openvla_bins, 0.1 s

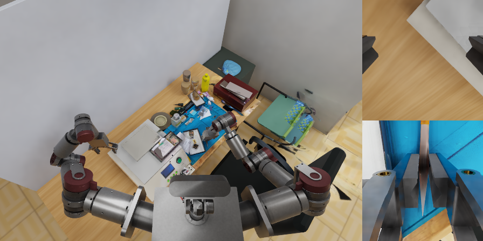R 167 124 1379, -3 28 96, 99 -14 7, 9. L -416 182 1188, 1 53 85, 100 -3 1, 82. Camera 1263, -1 -52 -86

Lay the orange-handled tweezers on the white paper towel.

128 126 125 128 128 128 0 128 128 128 128 128 128 253
